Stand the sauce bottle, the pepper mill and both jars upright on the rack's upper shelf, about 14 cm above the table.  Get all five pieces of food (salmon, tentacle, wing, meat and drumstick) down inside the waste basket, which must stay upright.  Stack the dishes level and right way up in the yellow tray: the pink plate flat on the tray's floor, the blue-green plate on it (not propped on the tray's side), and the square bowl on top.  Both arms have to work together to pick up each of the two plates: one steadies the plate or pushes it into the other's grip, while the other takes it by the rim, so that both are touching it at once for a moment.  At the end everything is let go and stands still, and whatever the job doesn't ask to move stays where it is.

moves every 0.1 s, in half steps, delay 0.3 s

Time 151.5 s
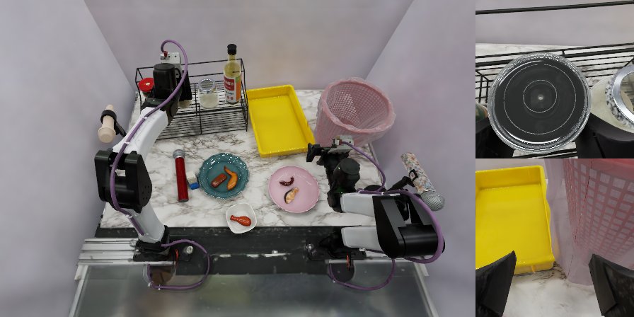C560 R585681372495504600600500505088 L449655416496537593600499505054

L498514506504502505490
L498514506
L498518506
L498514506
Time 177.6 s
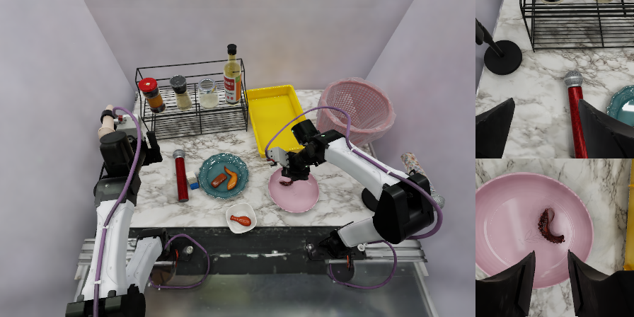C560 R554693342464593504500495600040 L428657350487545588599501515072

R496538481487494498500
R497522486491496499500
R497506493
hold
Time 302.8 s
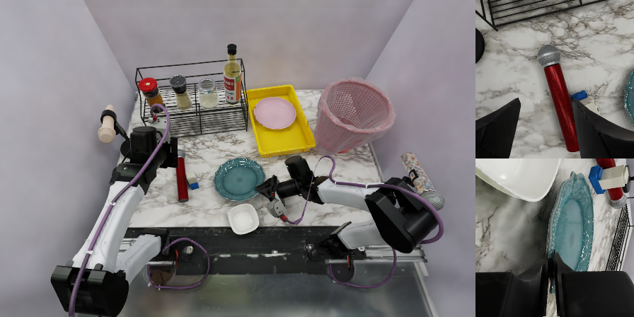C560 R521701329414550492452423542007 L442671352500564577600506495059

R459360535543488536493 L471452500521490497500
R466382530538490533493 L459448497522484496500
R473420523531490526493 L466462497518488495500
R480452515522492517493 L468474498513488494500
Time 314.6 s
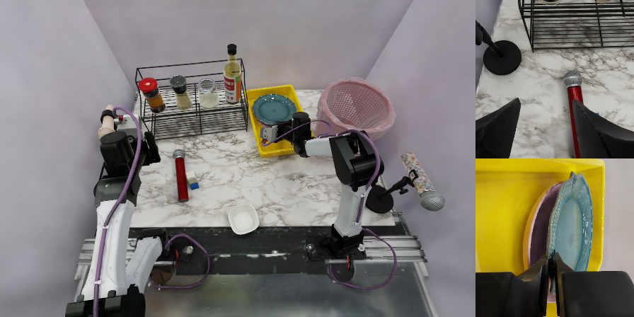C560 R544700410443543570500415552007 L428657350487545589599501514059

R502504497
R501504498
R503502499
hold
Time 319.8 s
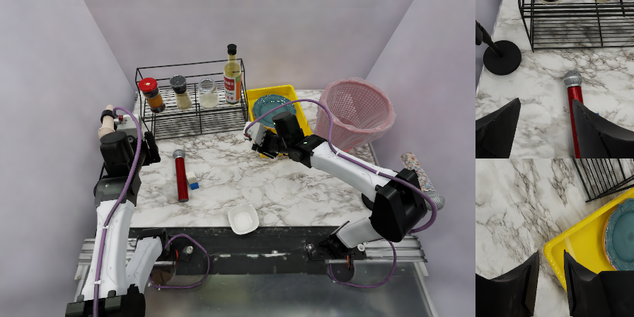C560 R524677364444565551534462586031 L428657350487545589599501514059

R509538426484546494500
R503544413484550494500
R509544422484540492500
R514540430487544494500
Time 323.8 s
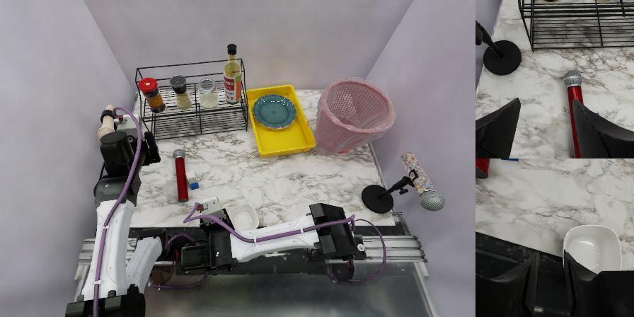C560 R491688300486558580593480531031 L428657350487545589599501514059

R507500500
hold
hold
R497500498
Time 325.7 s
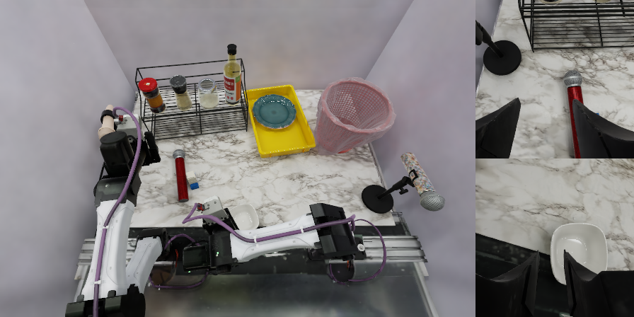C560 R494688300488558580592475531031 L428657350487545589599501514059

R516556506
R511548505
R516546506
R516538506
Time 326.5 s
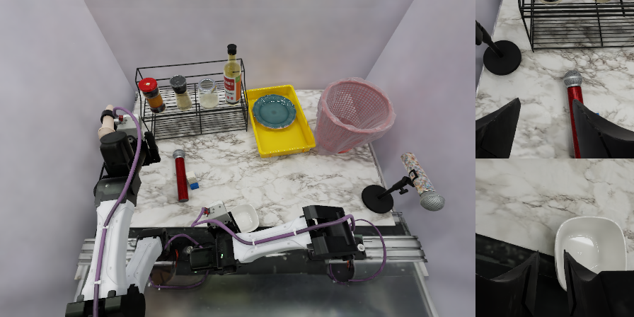C560 R495699300487559580592478532031 L428657350487545589599501514059

R520536506503498492500
R520534506501500491500
R520528506501500491500
R519524508501500491500
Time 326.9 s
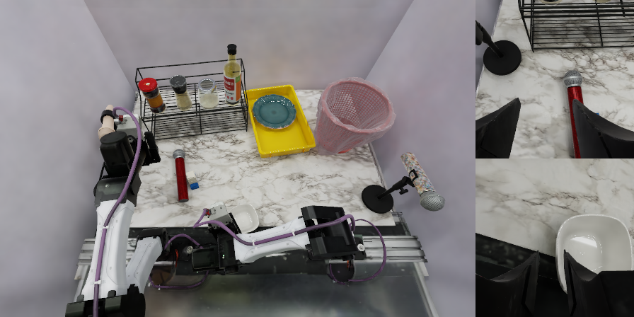C560 R496701300486558580592478532031 L428657350487545589599501514059

R520522506501500491500
R520522506502500489500
R521522504502498489500
R519520503502498489500
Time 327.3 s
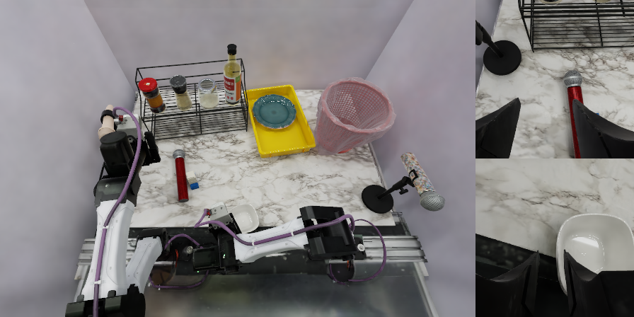C560 R496702300486559580592479532031 L428657350487545589599501514059

R512512503502500494500
R503504502
hold
hold
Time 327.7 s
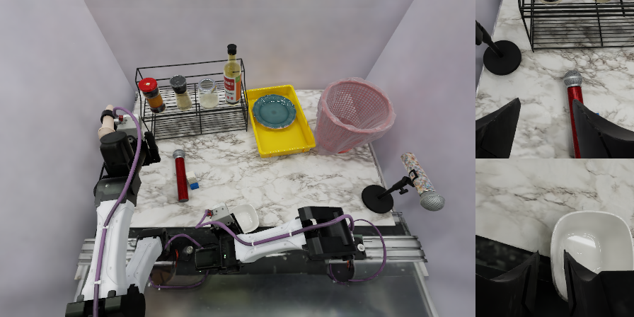C560 R498705301488559580591474532031 L428657350487545589599501514059

hold
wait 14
R497498501502500501469
R497496501502498501469
R498476503503500499479
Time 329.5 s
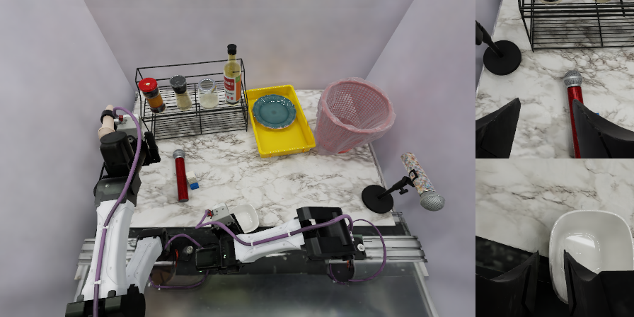C560 R498705301488559580591474532031 L428657350487545589599501514059

R499456504
R499422504504502498500
R504396505505502496500
R511374505505502496496
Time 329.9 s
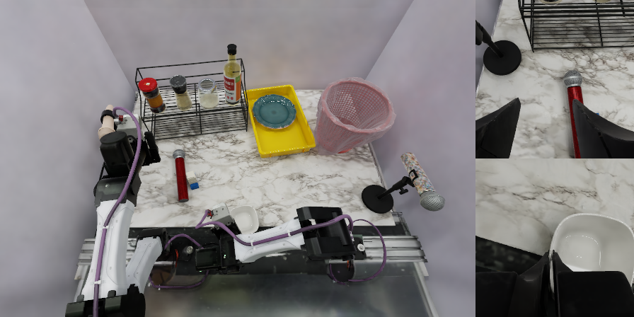C560 R497704301488559580591475532005 L428657350487545589599501514059

R519360508503502495496
R534358532504500493496
R544362553504498493496
R553398579504496491496
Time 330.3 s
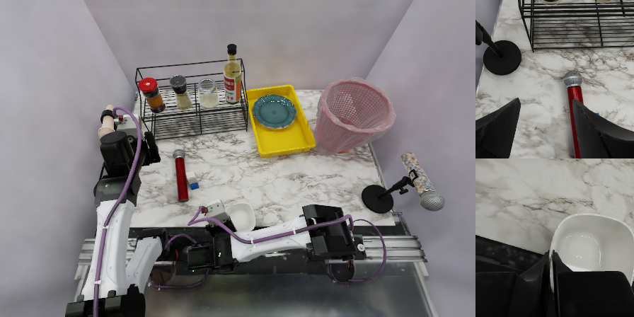C560 R494692301488559580592476531005 L428657350487545589599501514059

R554428592504492491496
R547456594504488491496
R542482588502484489496
R530492585500482493496
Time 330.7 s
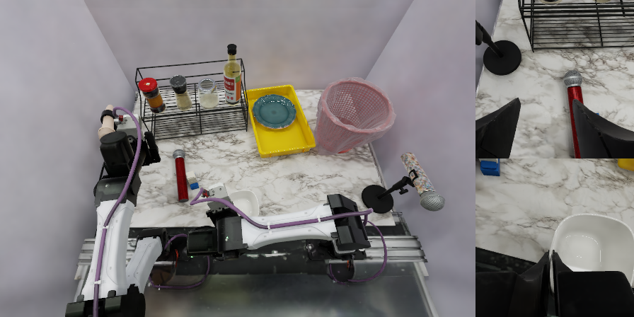C560 R499676310489558581593477529005 L428657350487545589599501514059

R520496581498480496496
R509494554497480501496
R505492554498480503496
R504490558498478503496
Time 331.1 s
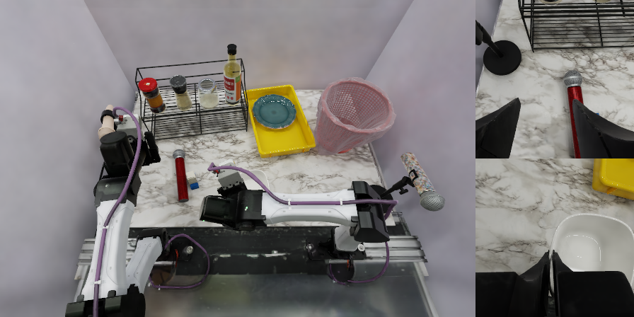C560 R507674326491557582591471530005 L428657350487545589599501514059

R510494572498478503496
R508492556498482503496
R505490557499482504496
R502490559498478506496
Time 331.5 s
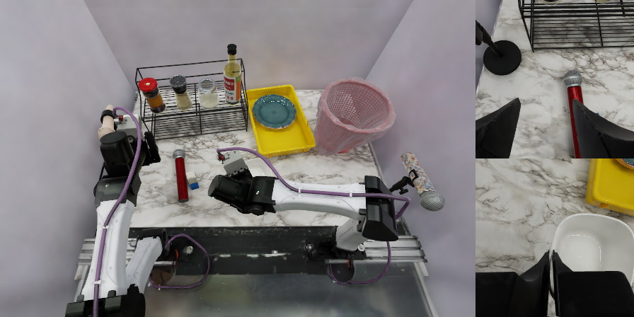C560 R510675336489558580589471534005 L428657350487545589599501514059

R505492568498476506496
R505492554500480507496
R503488557502480508496
R498488557502478508496
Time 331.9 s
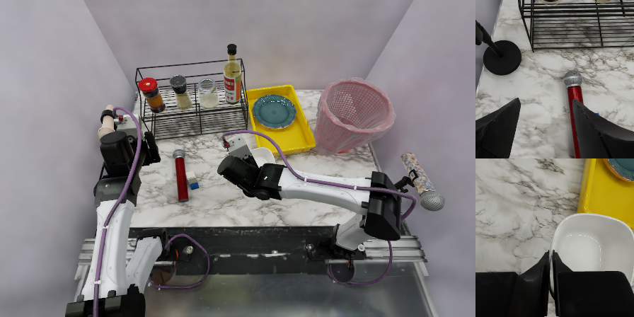C560 R513675347487560579588470537005 L428657350487545589599501514059

R499488569502476508496
R508490585502478508496
R507496587502478508496
R498500583502474508496
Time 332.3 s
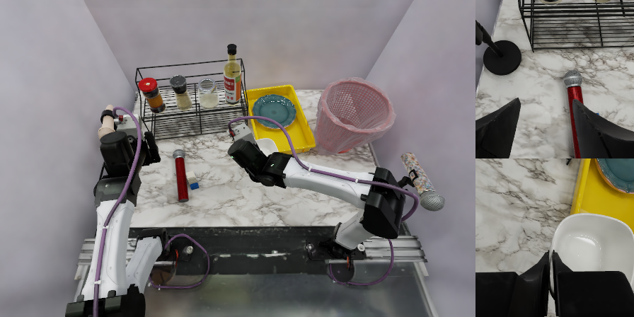C560 R517676357485560578587471540005 L428657350487545589599501514059

R490504583503472507496
R487502588504472508496
R485490591506474509496
R483480597508474513496
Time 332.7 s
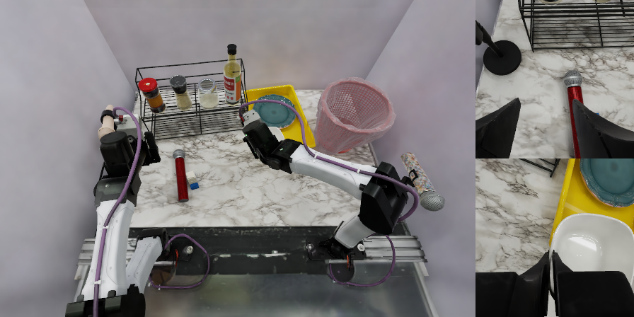C560 R524678370483562576586472542005 L428657350487545589599501514059

R482476599510474514496
R483478594511474512496
R485484594511474512496
R484484595511474512496
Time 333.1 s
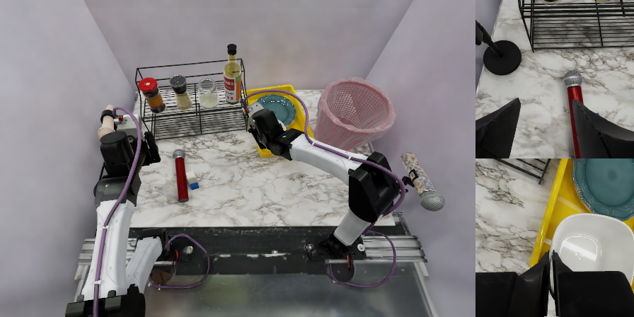C560 R528681383480564574584473546005 L428657350487545589599501514059

R485484594512474511496
R488480598512474511496
R488480598514474512496
R488480593512474511496
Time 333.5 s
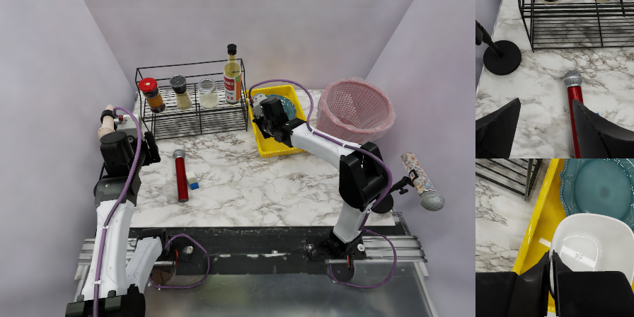C560 R531684396477565572583474550005 L428657350487545589599501514059

R489482591512474511496
R488482583512474508496
R486482570512476508496
R487484556510476507496
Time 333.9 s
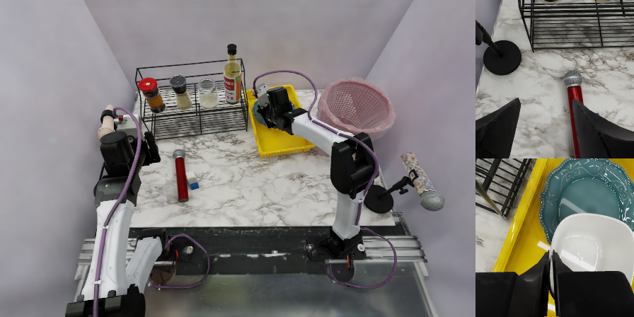C560 R535686410474564572581475552005 L428657350487545589599501514059

R481484535507478507496
R479482532506480506496
R480480530507482507496
R480480530507482507496
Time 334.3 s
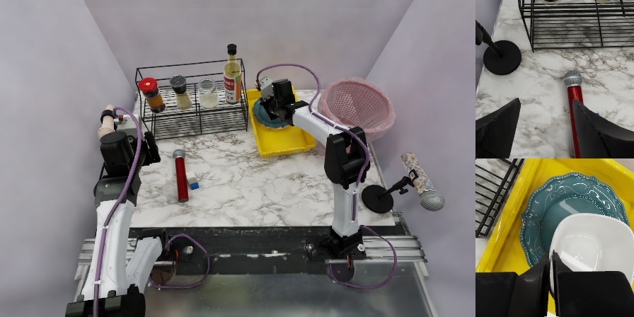C560 R537687419470563572580475555005 L428657350487545589599501514059

R484482528507484507496
R486484524507484504496
R484482523507484504496
R482482524508484506496
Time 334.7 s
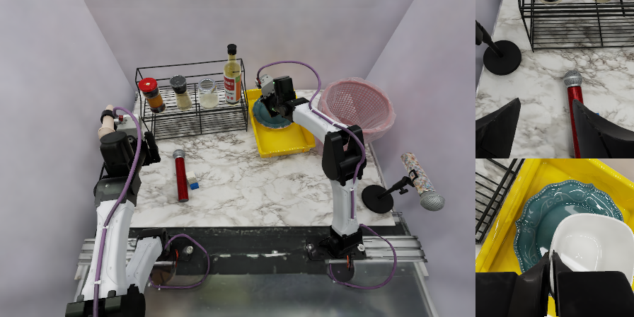C560 R537688423468563571579476557005 L428657350487545589599501514059

R481480521507484507496
R482480517507484507496
R479478513507486507496
R479476510508486506496
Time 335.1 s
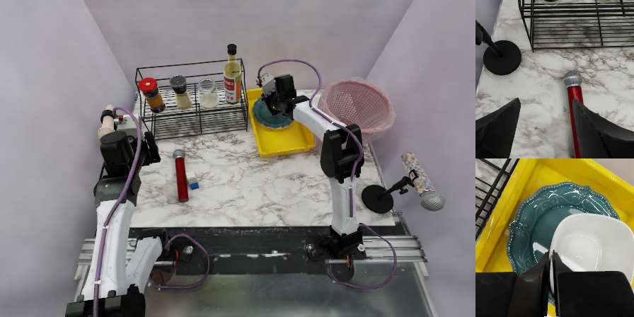C560 R538688425468563571578475557005 L428657350487545589599501514059

R477476509508486506496
R477476509508486506496
R478478507508488506496
R484484506507490504496
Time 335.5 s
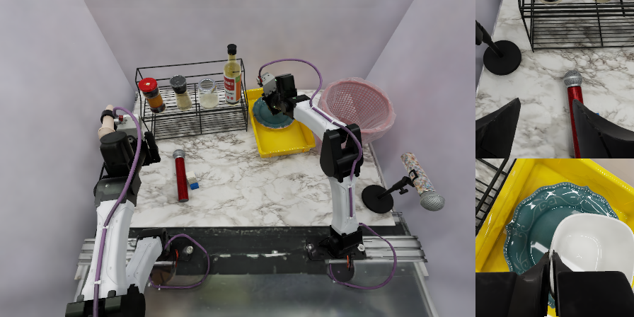C560 R538688426467563570578476558005 L428657350487545589599501514059

R488490507505494503496
R493492507505498503496
R496492507
R499496504
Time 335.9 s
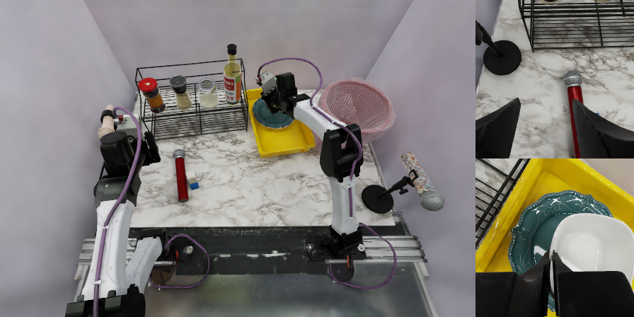C560 R536687426462562569575476562005 L428657350487545589599501514059

hold
hold
R501504498
R502504497
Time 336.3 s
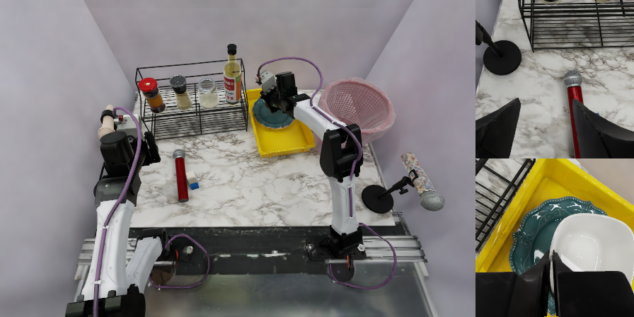C560 R535685427461560570575476562005 L428657350487545589599501514059

R502504497
R504504498
R504504498
R504504498
R502504497
R502504497
R502504497
R504504498
R502504497
R502504497
R504514498495494497496
R508522498492490494496
R510542499488484492496
R511554502487482491496
R505544503491482492496
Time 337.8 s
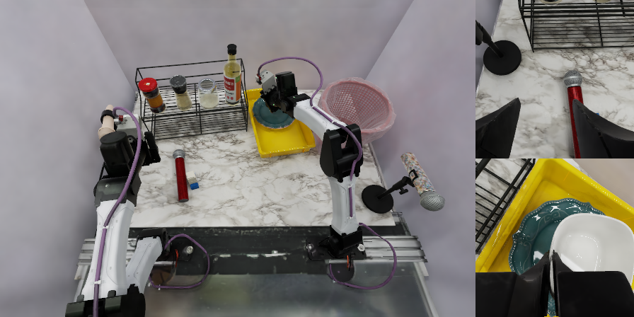C560 R536686427461560570575476562005 L428657350487545589599501514059

R497538501496486495496
R491524499499488497496
R489516502502490501496
R491514503503490502496
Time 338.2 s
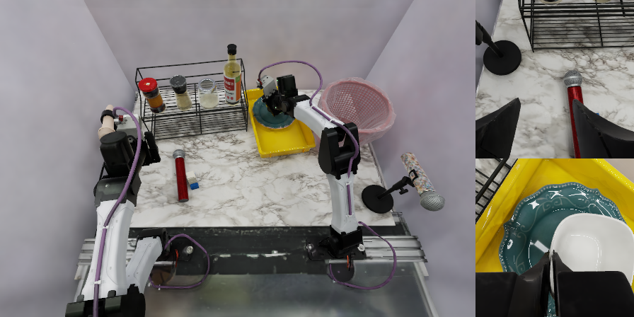C560 R539695427462567564571477566005 L428657350487545589599501514059

R491522503503492502496
R490528501502492501496
R490532501500492500496
R490532501500492500496
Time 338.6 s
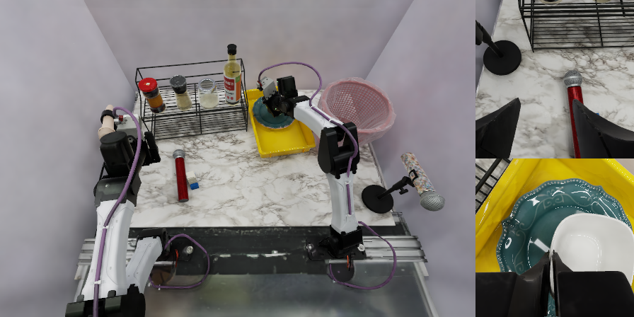C560 R539695427461566564571477567005 L428657350487545589599501514059

R491532499502492501496
R491528499502492501496
R493520500502492501496
R491514499502492501496
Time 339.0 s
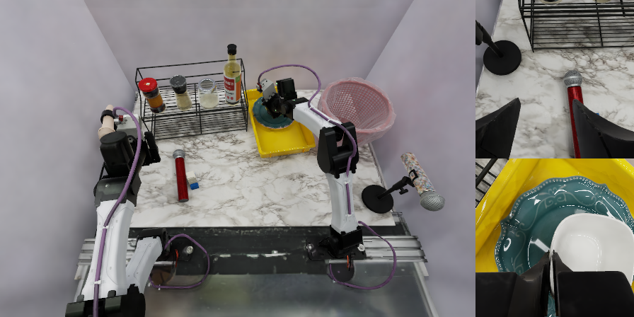C560 R539699427461566564571477567005 L428657350487545589599501514059

R491514499502492501496
R491514499500492500496
R491514499500492500496
R492514497500494500496
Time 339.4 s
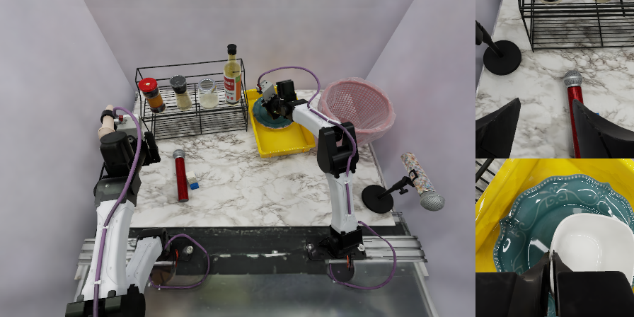C560 R539700427461566564571477567005 L428657350487545589599501514059

R493512496
R498512496
R501510496
R502510494
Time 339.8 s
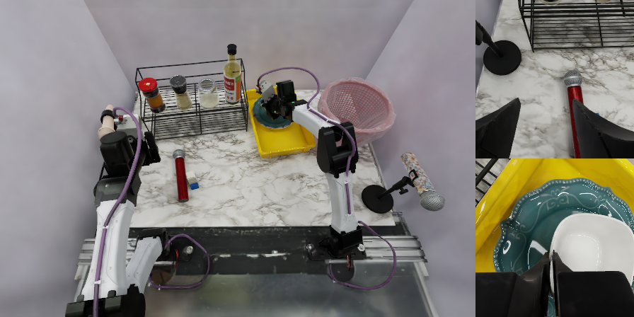C560 R538700428459564565569475568005 L428657350487545589599501514059

R500510493
R500510493
R502510494
R502510494
R502510494
R502510494
R502510494
R502510494
R502510494
R502508494
R502508494
R502508494496500499524
R502508494496500499524
R503508495496500499521
R499490504
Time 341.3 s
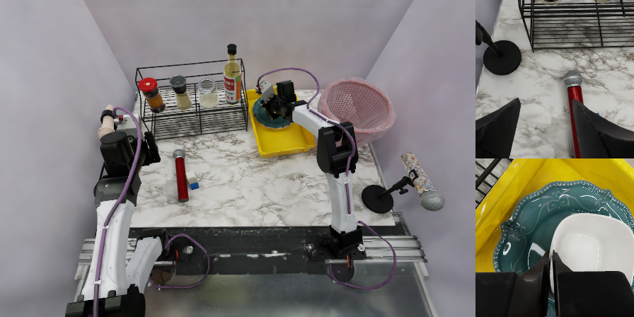C560 R537700428459564565569475569006 L428657350487545589599501514059

R499480509
R499482509
R499482509
R497462508
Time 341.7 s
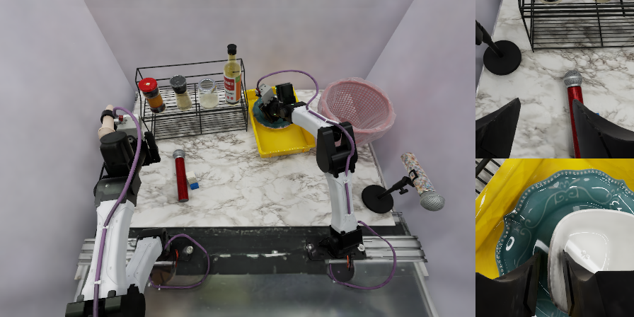C560 R538703426459567562568477570028 L428657350487545589599501514059

R497442508
R498412503
R498382503509502501500
R506356480511502502500
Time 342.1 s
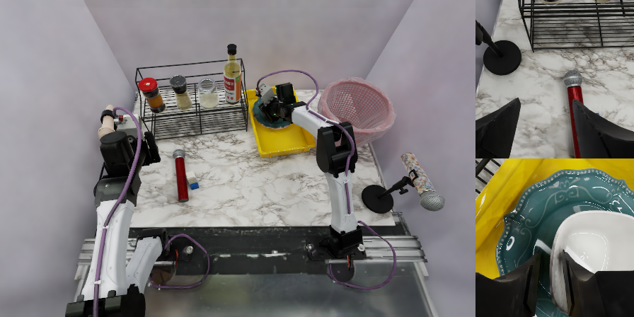C560 R538703425459568561568478570028 L428657350487545589599501514059

R515332460513502502500
R512344465517502504500
R518356452519502503500
R522392442517500504500
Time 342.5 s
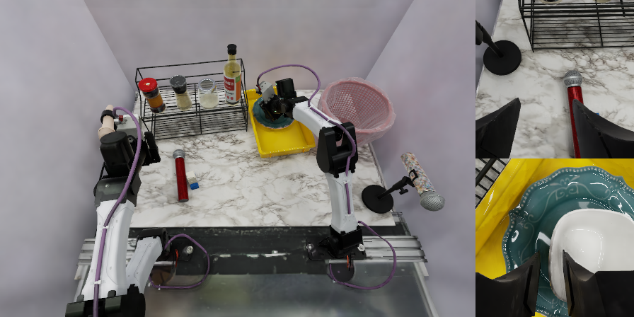C560 R539697422460572557568481571028 L428657350487545589599501514059

R530432424509500501500
R529436428512500501500
R525426437515500503500
R521418451521500504500
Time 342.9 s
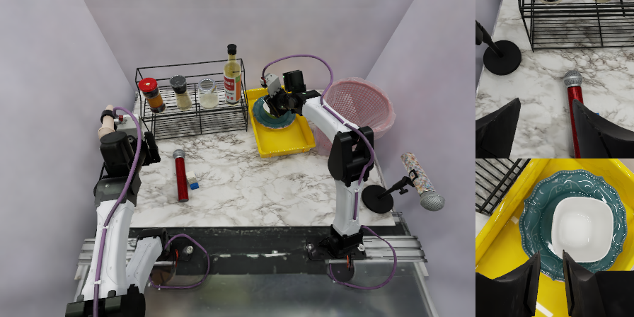C560 R542684413460570558568480571028 L428657350487545589599501514059

R516420465523500506500
R509430482521500504500
R507438490521500504500
R504444493519500503500
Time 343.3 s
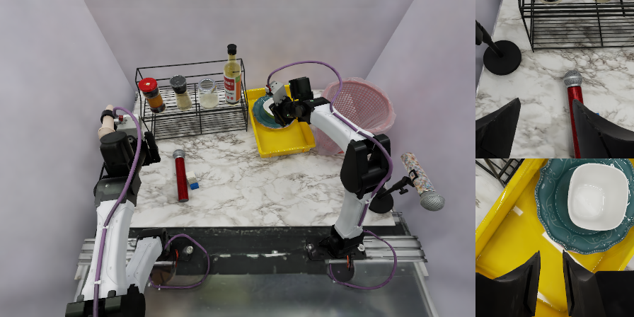C560 R546680401460572557568481571028 L428657350487545589599501514059

R507450490517500504500
R506444492519500503500
R506440494519500503500
R506444492519500503500
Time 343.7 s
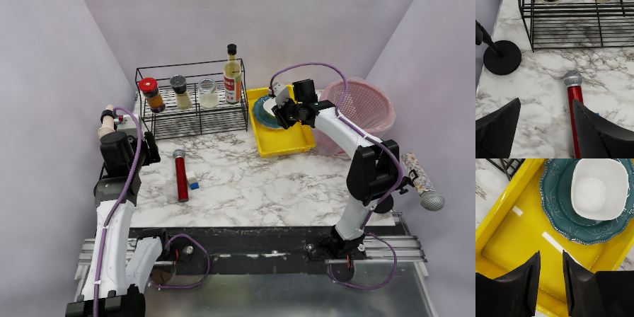C560 R547679397460572557568481571028 L428657350487545589599501514059

R507444493519500503500
R506450494517500504500
R503452502517500504500
R502452508518500502500
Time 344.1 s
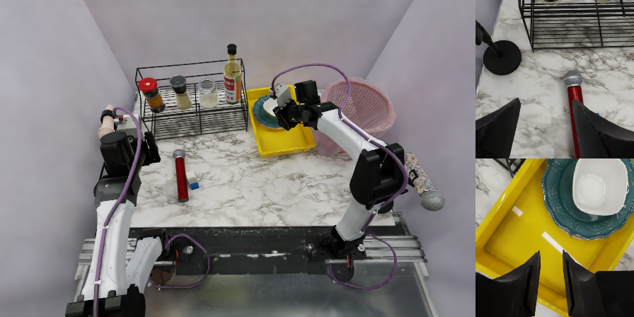C560 R548677395460571558568481571028 L428657350487545589599501514059

R502456508517500504500
R502456508517500504500
R502456508517500504500
R501458510517500504500
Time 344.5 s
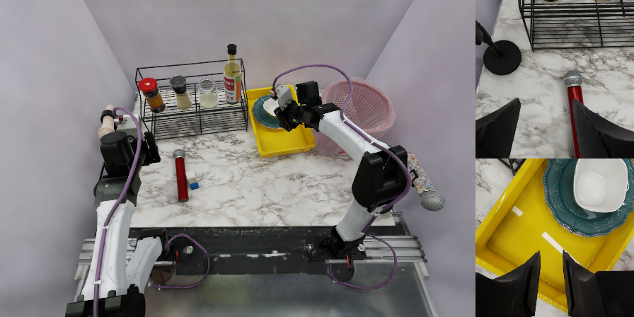C560 R548676394460571558568481571028 L428657350487545589599501514059

R501466510515500503500
R499482509509500501500
R499500504
R501510503
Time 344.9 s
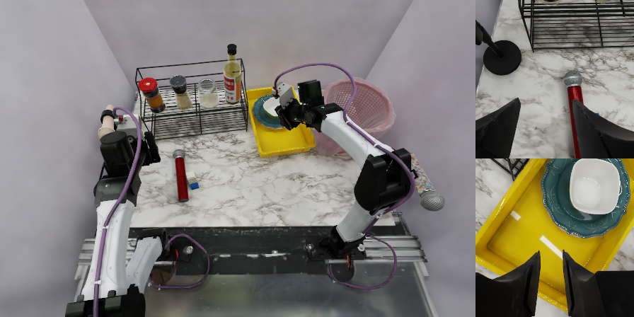C560 R548671394458566562568478569028 L428657350487545589599501514059

R502512501
R502512501
R500512500
R500512500
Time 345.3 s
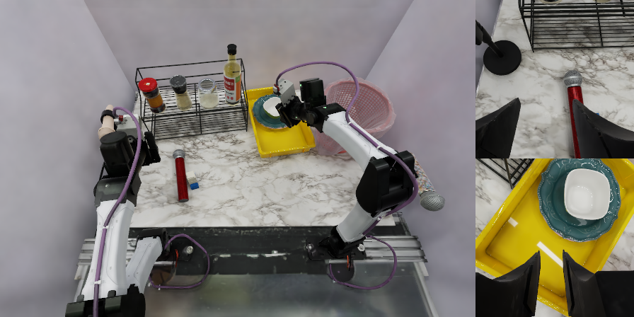C560 R548669395458564564568476569028 L428657350487545589599501514059

R500510500
R502510501
R502510501
R500510500
R500508500
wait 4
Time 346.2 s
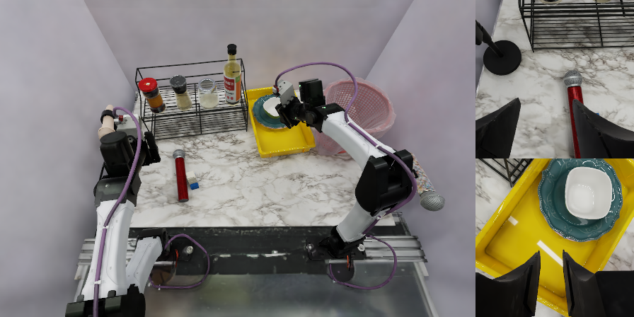C560 R548671395458565563568477569028 L428657350487545589599501514059

hold
hold
hold
hold
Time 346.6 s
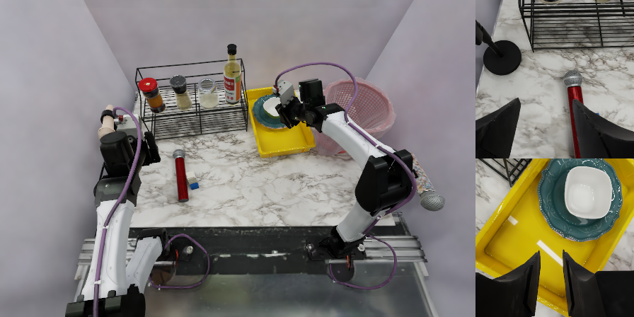C560 R548671395458565563568477569028 L428657350487545589599501514059

hold
hold
hold
hold
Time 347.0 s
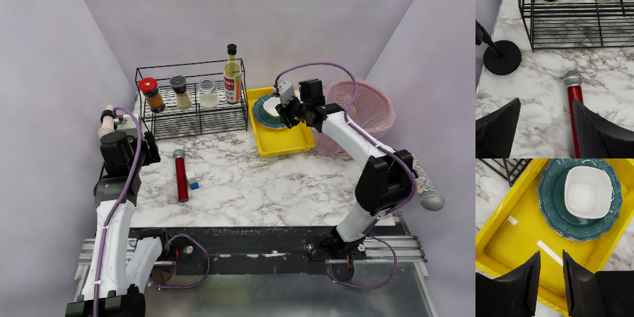C560 R548671395458565563568477569028 L428657350487545589599501514059

hold
hold
hold
hold
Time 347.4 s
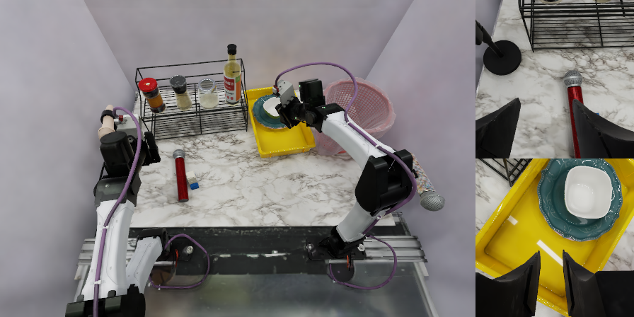C560 R548671395459565563568477569028 L428657350487545589599501514059

done
